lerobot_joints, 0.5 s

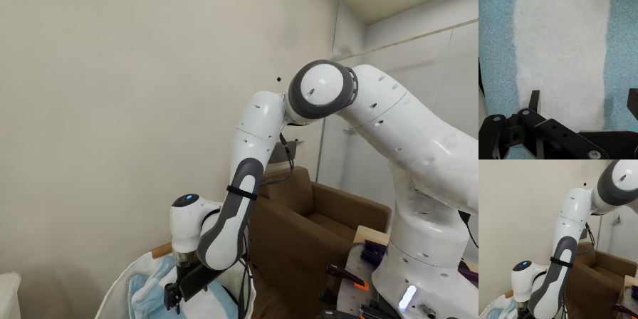R joints 25 47 10 -113 -20 159 55, 472 347 -95, -1 0 -100, 7 100 0, 88. Camera 111 537 446, 65 -73 -22, -74 -67 1
{"j1.pos": 24.9, "j2.pos": 46.8, "j3.pos": 9.7, "j4.pos": -112.6, "j5.pos": -19.8, "j6.pos": 159.0, "j7.pos": 55.2, "grip.pos": 100}

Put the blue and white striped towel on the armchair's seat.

{"j1.pos": 26.0, "j2.pos": 51.1, "j3.pos": 8.6, "j4.pos": -109.9, "j5.pos": -20.1, "j6.pos": 161.0, "j7.pos": 55.5, "grip.pos": 54}
